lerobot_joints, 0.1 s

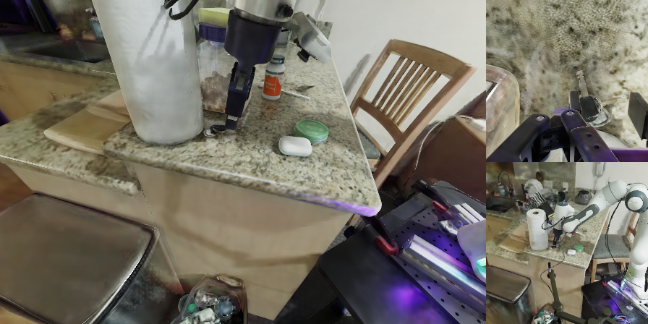R joints 30 5 16 -127 -4 143 -9, 411 417 45, 15 11 -98, -83 56 -6, 45. Camera 102 574 238, 64 -38 -66, -47 -88 6
{"j1.pos": 30.0, "j2.pos": 5.1, "j3.pos": 15.9, "j4.pos": -127.0, "j5.pos": -4.2, "j6.pos": 142.7, "j7.pos": -8.7, "grip.pos": 52}

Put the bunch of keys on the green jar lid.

{"j1.pos": 30.3, "j2.pos": 7.2, "j3.pos": 15.9, "j4.pos": -123.7, "j5.pos": -6.1, "j6.pos": 137.9, "j7.pos": -6.1, "grip.pos": 52}
